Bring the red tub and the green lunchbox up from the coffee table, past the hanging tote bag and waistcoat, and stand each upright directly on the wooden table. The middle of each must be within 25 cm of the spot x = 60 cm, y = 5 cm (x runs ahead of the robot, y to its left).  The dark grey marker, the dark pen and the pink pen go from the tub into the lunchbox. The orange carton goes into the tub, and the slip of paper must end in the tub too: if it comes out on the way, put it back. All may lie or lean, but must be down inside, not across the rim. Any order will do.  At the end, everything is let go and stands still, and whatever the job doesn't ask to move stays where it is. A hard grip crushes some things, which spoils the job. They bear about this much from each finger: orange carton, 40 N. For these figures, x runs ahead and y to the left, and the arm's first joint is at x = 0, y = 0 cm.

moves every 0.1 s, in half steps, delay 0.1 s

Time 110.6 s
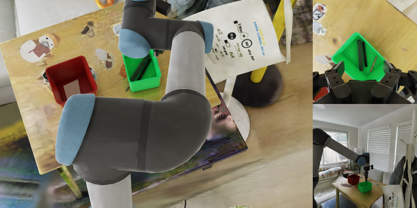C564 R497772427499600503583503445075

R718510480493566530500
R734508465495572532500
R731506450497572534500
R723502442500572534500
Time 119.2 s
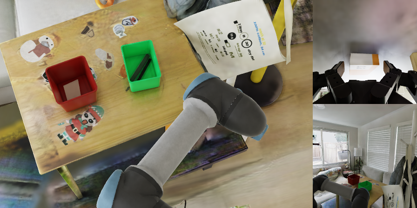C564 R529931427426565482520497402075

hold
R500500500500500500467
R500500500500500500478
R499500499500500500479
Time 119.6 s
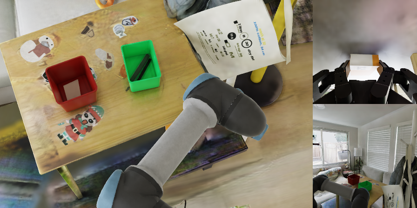C564 R529931427426565482520497402051

R499500499500500500479
R499500499500500500479
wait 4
R501494499
R503488500
R507476501
R513466504
R534448506501508501490
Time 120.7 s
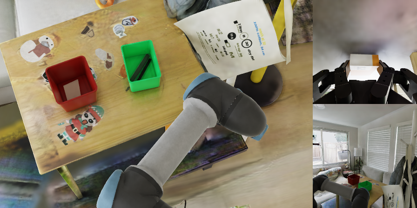C564 R529930426426565482520496402051

R554432506501514504490
R583410505501524507490
R605390504503530509490
R623372500503534509490
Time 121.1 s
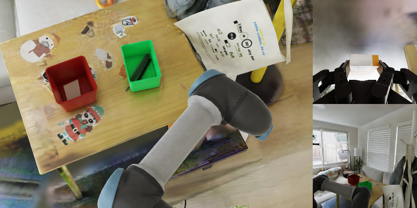C564 R535923426423563487514497401051

R600396500501526507490
R605390496503526506490
R609382491503524506490
R618370486503526506490
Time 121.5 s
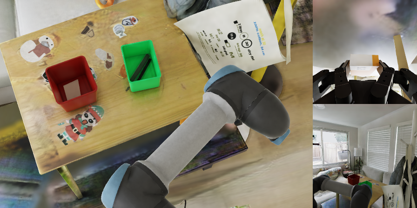C564 R547910426420560496503497400051

R595392488504520504490
R599384484503518503490
R601378480504518501490
R606362474503516500490
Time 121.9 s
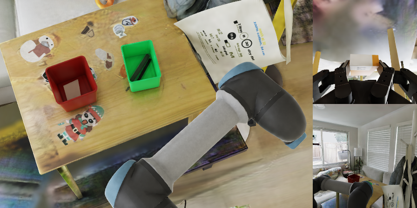C564 R559897424419559504494498400051

R585388478503512500490
R588380473504510499490
R587372469503506497490
R592356463504504496490
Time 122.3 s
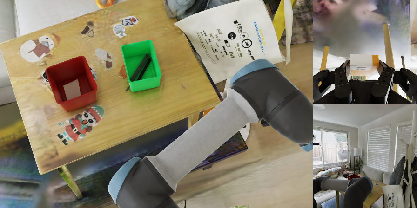C564 R569883421419559508489499401051

R574382470504504496490
R573372466503500494490
R570364463504498493490
R568346456503494492490
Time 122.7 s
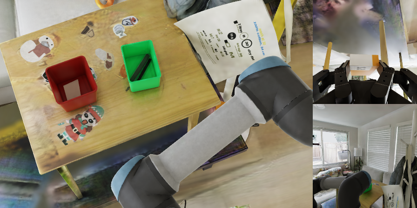C564 R578868417420560510489501401051

R554374464503494492490
R551364461502492490490
R546356461503486489490
R544338457502482487490
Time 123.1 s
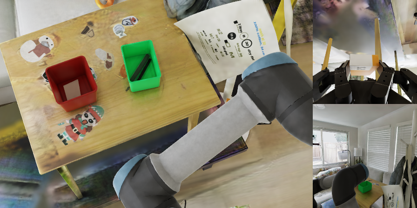C564 R584852412422562508492502400051

R533368465503484489490
R527358465502480487490
R519348465503478486490
R510332465503472483490
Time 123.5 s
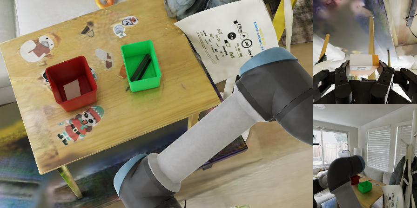C564 R588835408425566502500503400051

R506364472503476486490
R499354473502472484490
R486348477502468482490
R478332477502462482490
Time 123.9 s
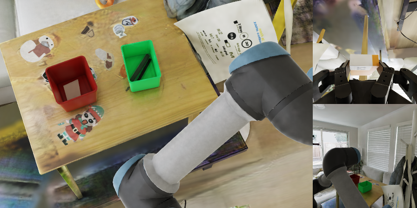C564 R589818405429571494511503401051

R463320483502458479490
R468358487503466483490
R461356488502464482490
R449354494503462480490
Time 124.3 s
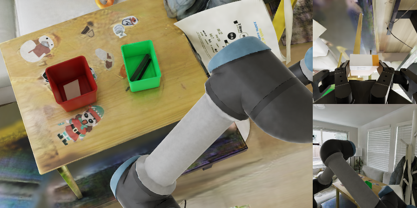C564 R585799403437576484527502404051

R438342496504456479490
R424332499506452477490
R436368501504462482490
R429368502504460482490
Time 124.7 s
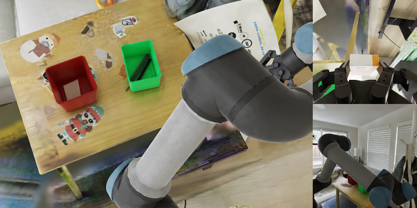C564 R578781403447581475544501410051

R422374503506460480490
R412368507506458480490
R409374507509458480490
R408380509509460483490
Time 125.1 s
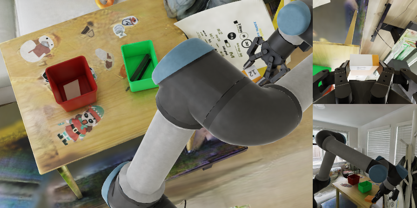C564 R568767404458585469558499418051

R416396506507466485490
R424410505507470487490
R439430504506478489490
R450444504506482492490
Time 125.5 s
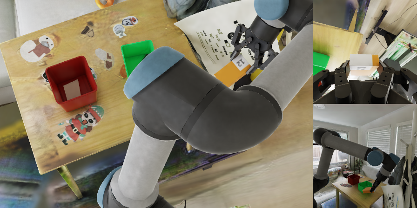C564 R559755405468588466569497427051

R467460501504488493490
R480474500504492496490
R489482500503496497490
R494488500
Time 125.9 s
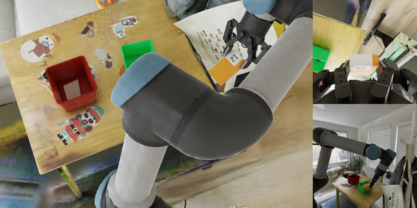C564 R555752405471590466572497430051

R497492500
R499494499
R499494499
R499496499
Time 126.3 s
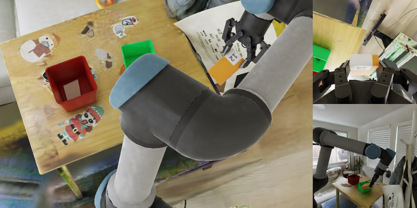C564 R555751405472590466572497431051

hold
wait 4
R493502504
R467506518500502497490
R426512536501504493490
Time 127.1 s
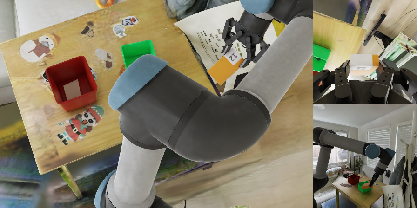C564 R554750405472590466572497431051

R376520554503508489490
R322526567506512486490
R273530574507516485490
R229532569507520485490
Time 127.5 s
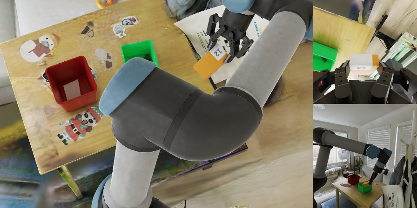C564 R538753412475592469569494428051

R279526551506516489490
R255526538507516490490
R234526519509518492490
R286520510507514493490
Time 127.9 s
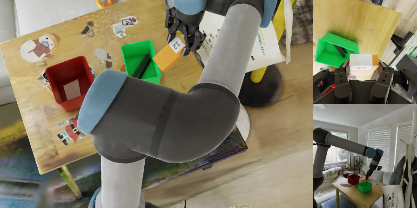C564 R508756418478594473564493423051

R258520496507516496490
R243518477507516496490
R295514476504514499490
R283514461506514500490
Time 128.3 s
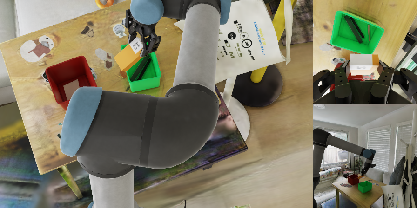C564 R479759418479595477559493419051

R284514448504514501490
R289512438503514503490
R310510437503512503490
R352508446501508501490
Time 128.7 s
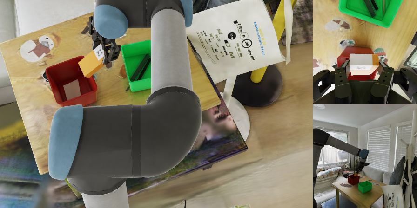C564 R454761412477595480554495416051

R401504462501506501490
R444502477
R472500488
R486500494
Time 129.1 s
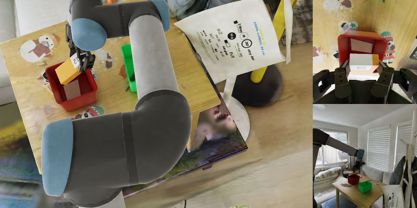C564 R443761407477595481552496415051

R493500499
hold
hold
hold
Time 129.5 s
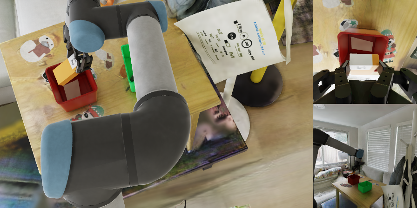C564 R442761407476595481552496415051

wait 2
R501512501
R501524501
R501536501
R501544499
R501550499
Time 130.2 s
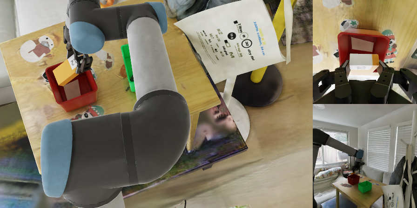C564 R441764407476595481552496415051

R501552499
R501554499
R503554500
R503556500
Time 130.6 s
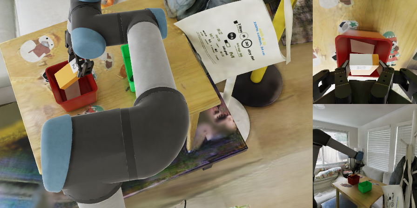C564 R442769407476595482552496415051

R501546501
R501546501
R501546499
R501548499
